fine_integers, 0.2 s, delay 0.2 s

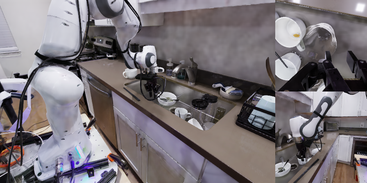R 567 106 -13, -1 -17 -99, -20 97 -17, 34. Camera -20 -506 458, 53 72 -46, 80 -60 -2
56660,10648,-1275,3086,-30918,2638,3404

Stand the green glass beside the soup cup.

56468,10374,-3456,2986,-30650,2591,3420
